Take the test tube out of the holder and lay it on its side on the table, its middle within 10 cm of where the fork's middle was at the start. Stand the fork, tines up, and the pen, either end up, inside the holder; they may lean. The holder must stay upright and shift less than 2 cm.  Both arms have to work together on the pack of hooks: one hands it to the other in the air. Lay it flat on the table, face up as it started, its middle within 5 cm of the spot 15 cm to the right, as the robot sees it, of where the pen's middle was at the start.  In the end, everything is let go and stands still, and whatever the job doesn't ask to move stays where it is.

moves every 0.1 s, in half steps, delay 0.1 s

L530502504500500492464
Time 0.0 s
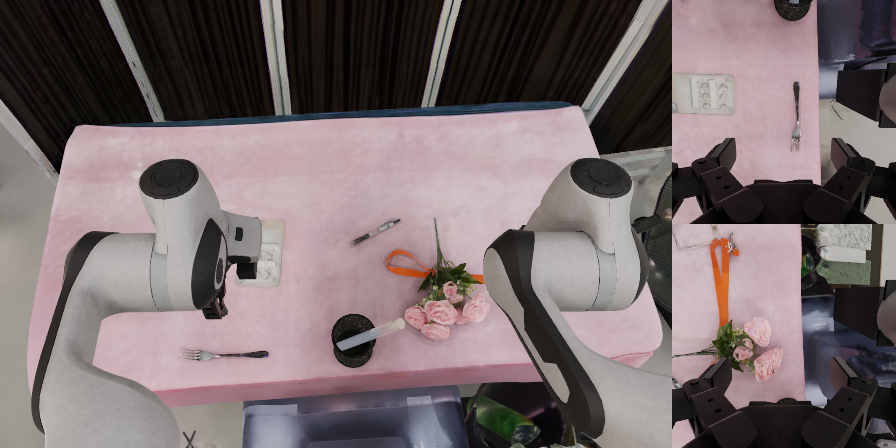C562 R573719333500600497499497400085e572632216 L446718334500600498499498400085e446632217

L562504505501500486464
L588506508501500478465
L604512505501500476480
L608520501499498474495
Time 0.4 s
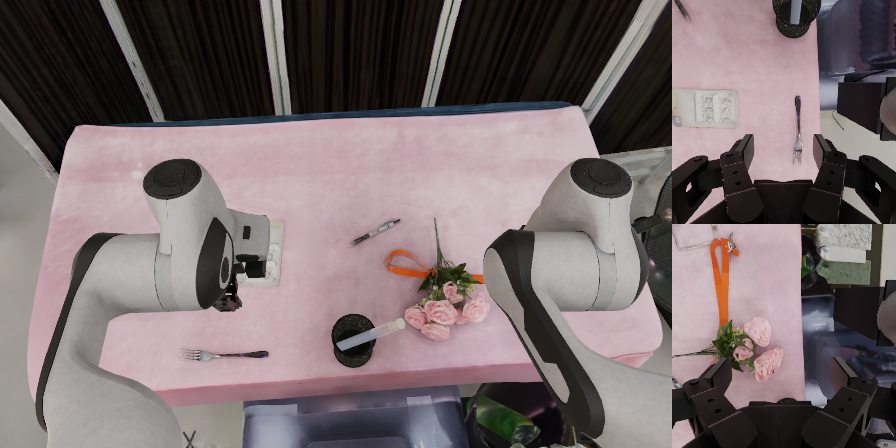C562 R573719333500600497499497400085e572632216 L454718335507600499498499400052e445632217

L604526499499498476500
L601536491497498476500
L597542485497496476500
L595544479497496476500
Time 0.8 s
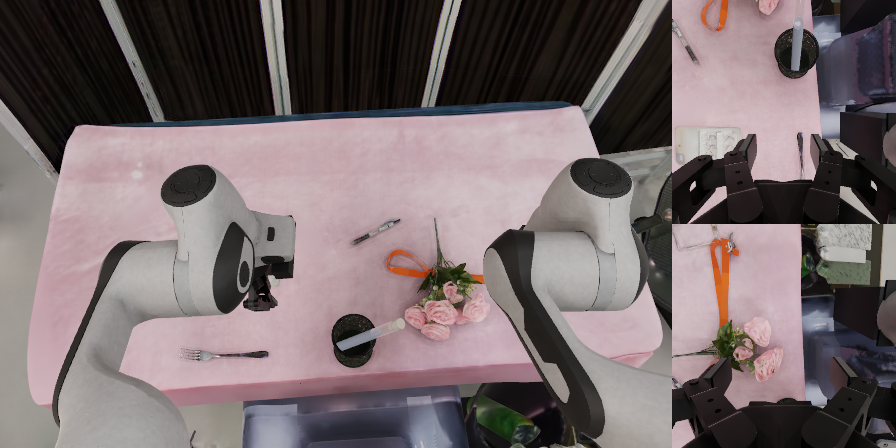C562 R573719333500600497499497400085e572632216 L469719334520598500497500400049e443632217

L593550477497496476500
L591552475497496476500
L589554474497496476500
L589560476497498476500
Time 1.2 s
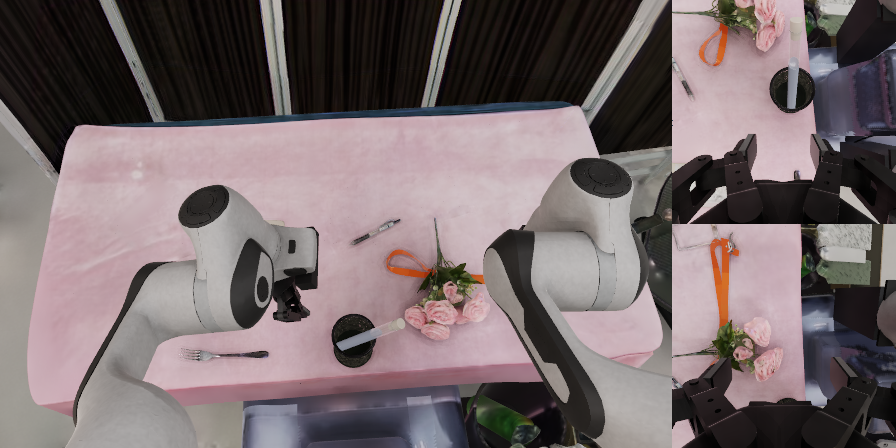C562 R573719333500600497499497400085e572632216 L482724331532595500498500400049e440632218

L587564480497498476500
L581564484499500476500
L559554489499502484500
L546550492499502486500
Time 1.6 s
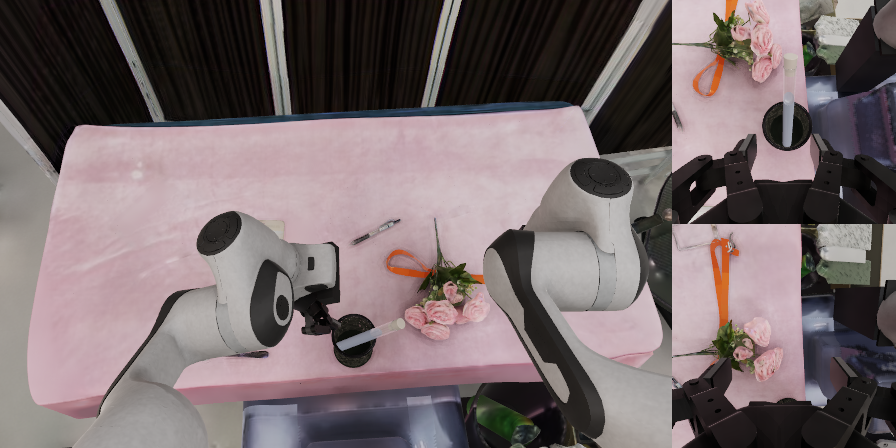C562 R573719333500600497499497400085e572632216 L495731328543590501500501400049e436631221

L540542496499502488500
L538538498499502486500
L534536498497502488500
L528534497497502490500
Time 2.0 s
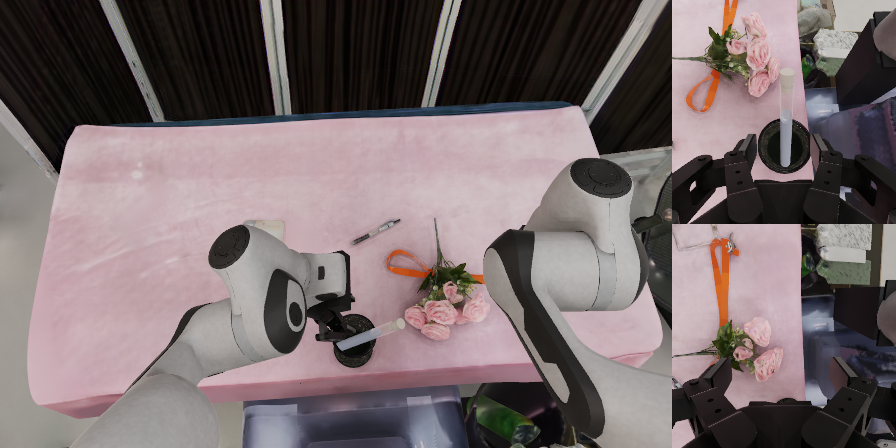C562 R573719333500600497499497400085e572632216 L501735327549587501499501400049e436629226

L522532499498500492500e512488539
L520530499498500494500e514488533
L518528499498500494500
L518528497
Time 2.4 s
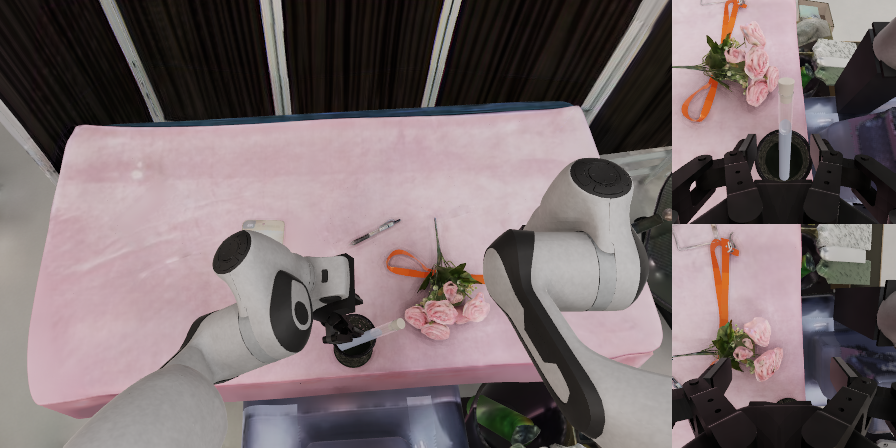C562 R573719333500600497499497400085e572632216 L504738327553585500500501400049e436628230

L518528497500502496500
L514524497
L510522497
L506518498
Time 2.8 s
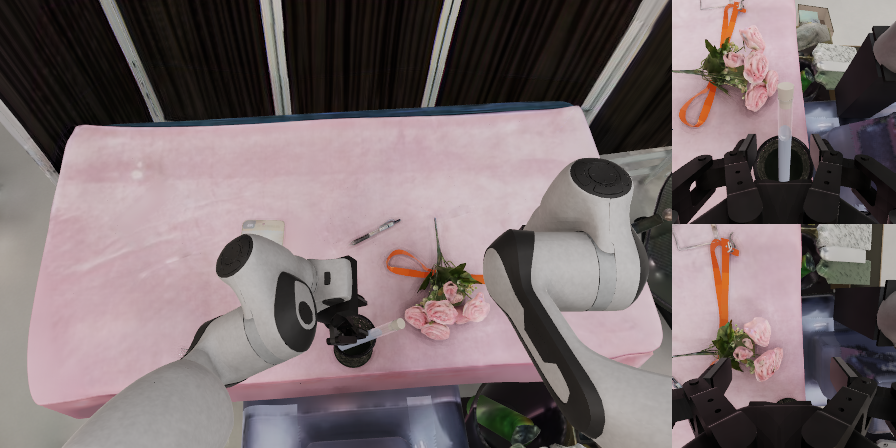C562 R573719333500600497499497400085e572632216 L506739327554584500499501400049e437627232

L504516498
L504516500
L504516498
L502514498
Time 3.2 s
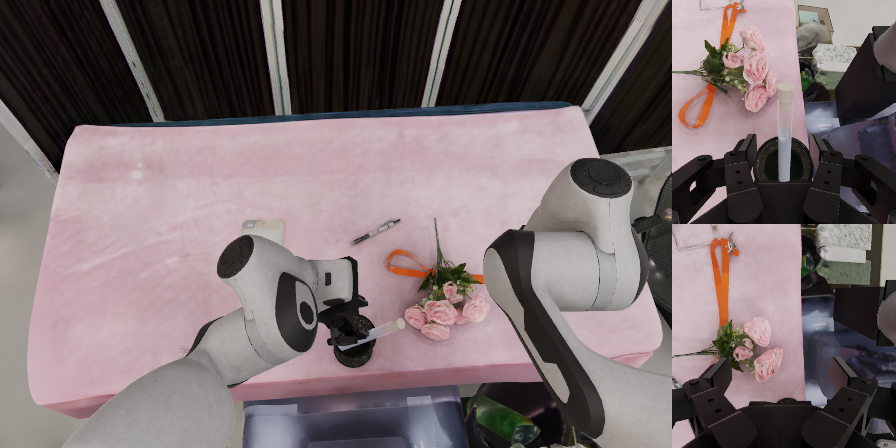C562 R573719333500600497499497400085e572632216 L507740327555584500499501400049e437627232

L500512498
L500506500
hold
hold
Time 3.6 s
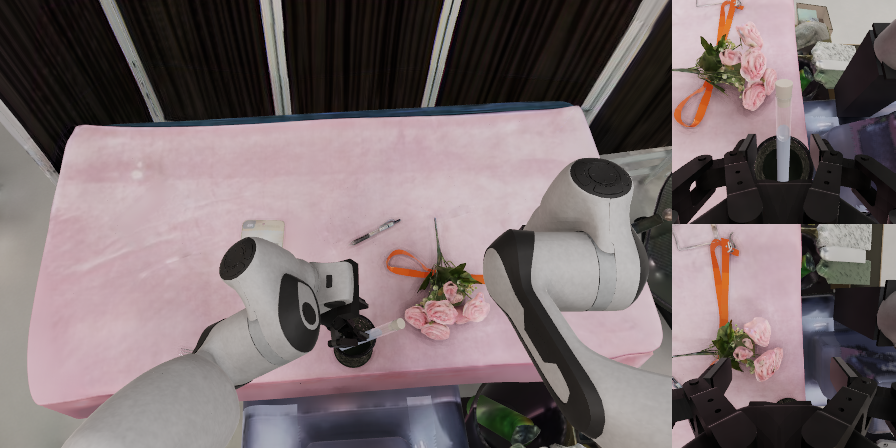C562 R573719333500600497499497400085e572632216 L507742326554584500499500400049e438627234

L502496502
L502496502
L502496502
L502496502
L502496502
L500496502
L500496500
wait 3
L516522499
L534548500500502502500
L532550498
L536568498498504508500
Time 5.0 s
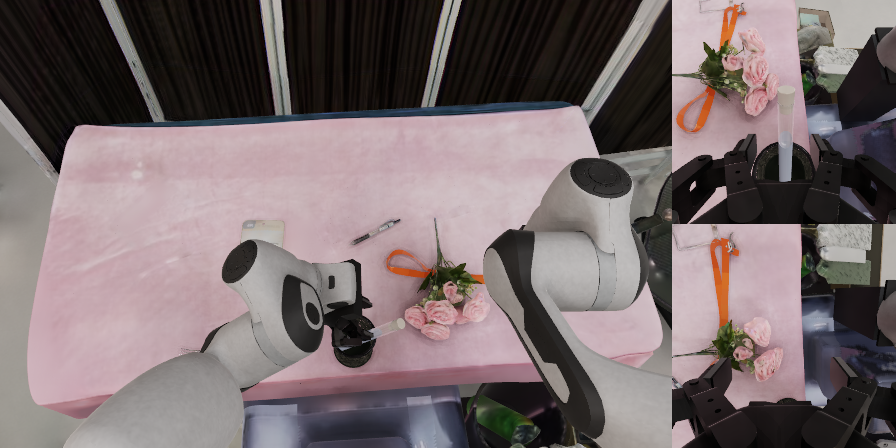C562 R573719333500600497499497400085e572632216 L509743327556583501499502400049e438626236

L538574502496504508500
L536566506498502506500
L532560508498502506500
L522542507
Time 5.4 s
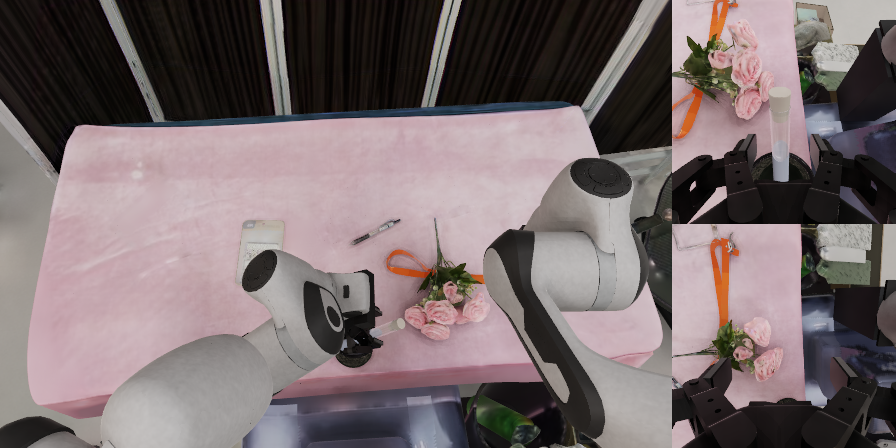C562 R573719333500600497499497400085e572632216 L514751326555584500498501400049e443625245

L514526509
L508514508
L504506506
L502504504
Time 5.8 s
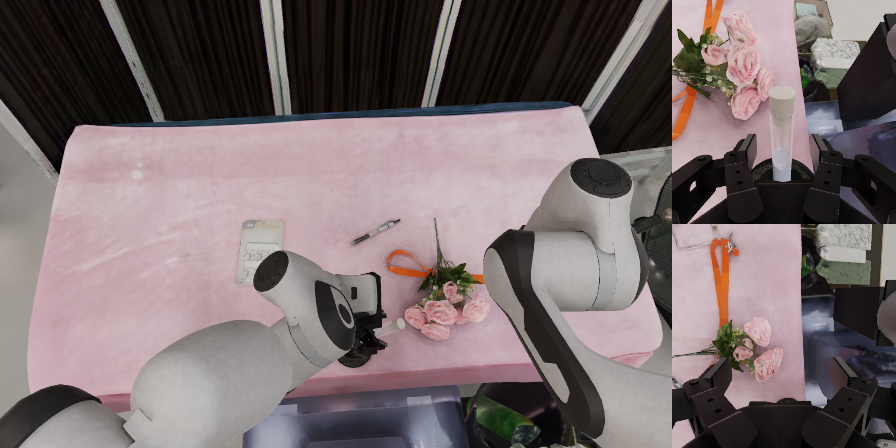C562 R573719333500600497499497400085e572632216 L516755326553585499497500400049e447624251

L502506502
L502506502500500500460
L502506502500500500460
L500504502500500502460
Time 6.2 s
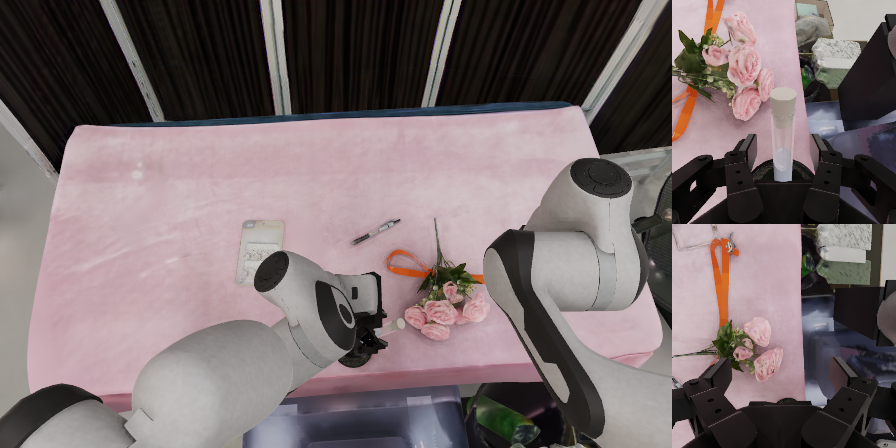C562 R573719333500600497499497400085e572632216 L516755326553584499497500400041e447624251

L500504502500500502466
L500502502500500500481
L498502500500500500481
L498502500500500500481
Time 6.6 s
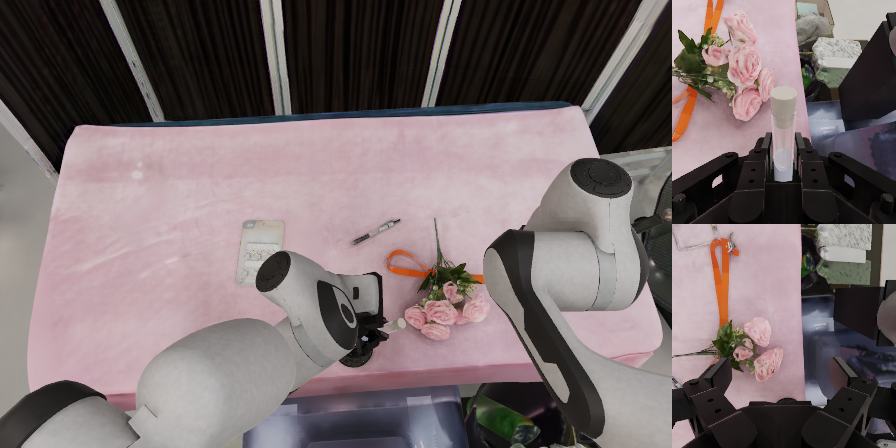C562 R573719333500600497499497400085e572632216 L517755327553585499497501400019e447624251

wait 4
L508466498
L520430499
L530394500
L536364496
L532346492
L525344485
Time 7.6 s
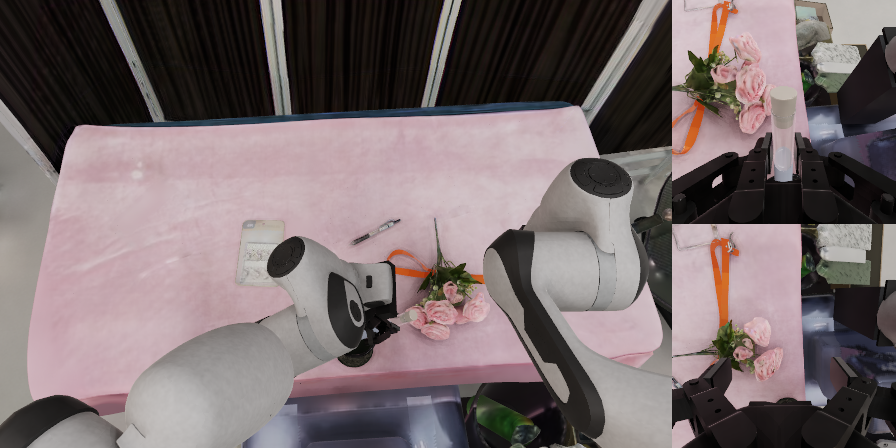C562 R573719333500600497499497400085e572632216 L522746328553585498497500400019e445624247

L517350483
L513358483
L472406491499498514490
L434450497501498524490
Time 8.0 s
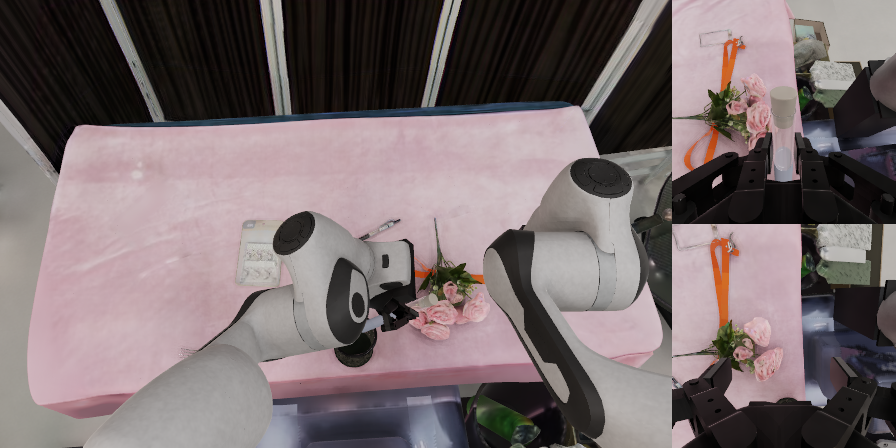C562 R573719333500600497499497400085e572632216 L528726328554584498496501400019e440626236

L402494503500496532490
L390518504500494534490
L388528502500494534490
L390534498500494534490
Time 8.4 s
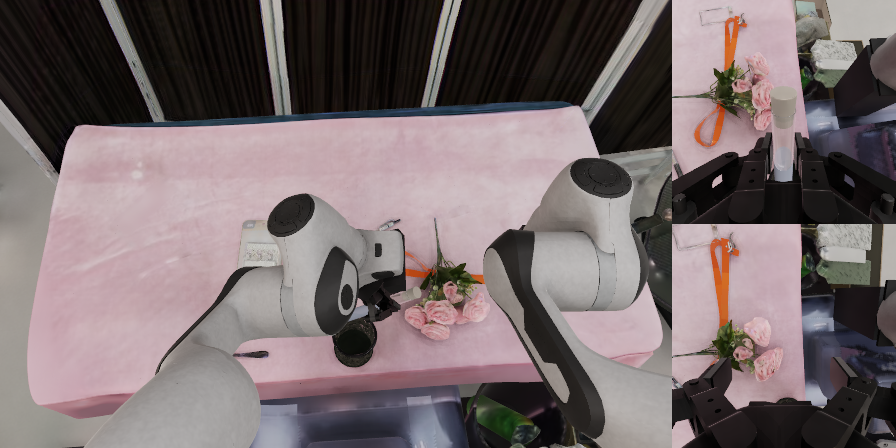C562 R573719333500600497499497400085e572632216 L518725331544590498496500400019e441627232

L392536497500494534490
L394538497500494534490
L396540497500494536490
L398544499500496536490
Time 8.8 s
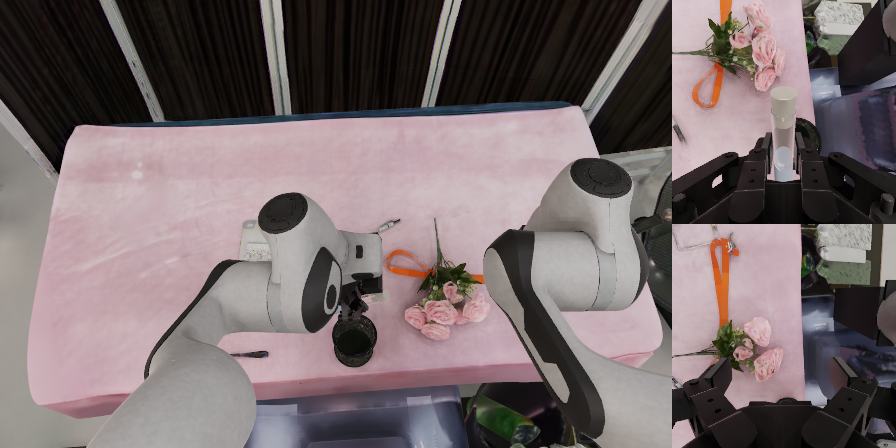C562 R573719333500600497499497400085e572632216 L504732333531595499496500400019e443627232

L400548501500496536490
L402552503500494536490
L402554507500494536490
L403556511502494536490
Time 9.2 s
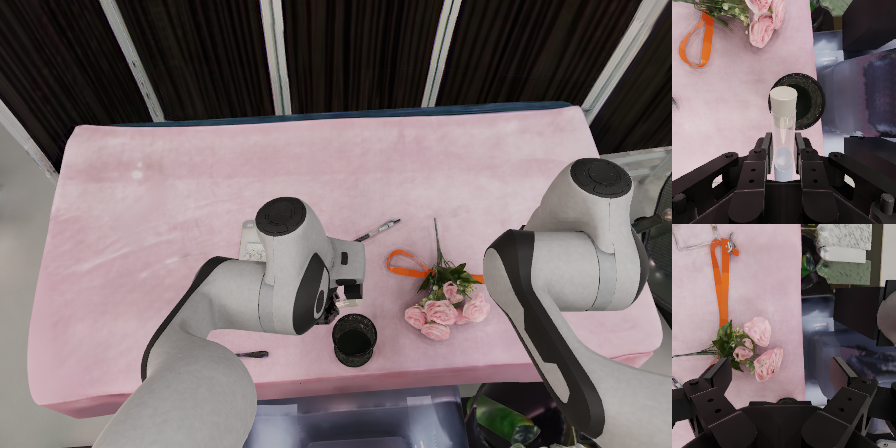C562 R573719333500600497499497400085e572632216 L491739333517599498496499400019e446626233

L405558513504494536490
L407560513504494536490
L409562513504494536490
L409562513504494536490
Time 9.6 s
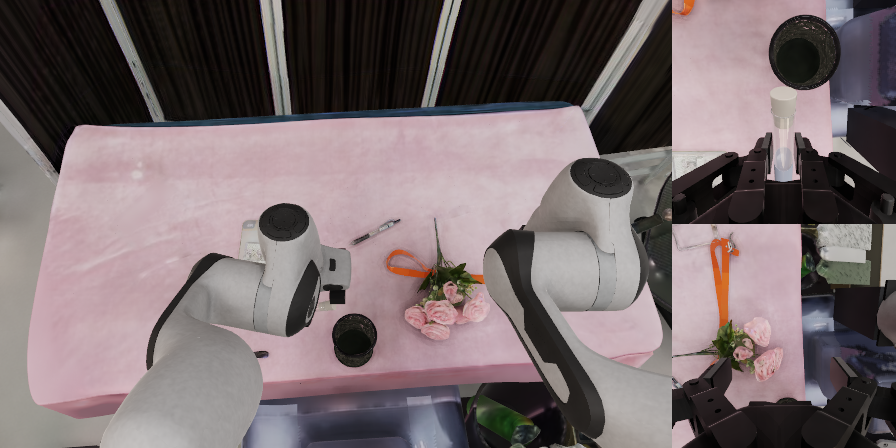C562 R573719333500600497499497400085e572632216 L479748335502600498496498400019e450625238

L411564514504494536490
L413564514504494534490
L415564514504496534490
L415564514504496532490
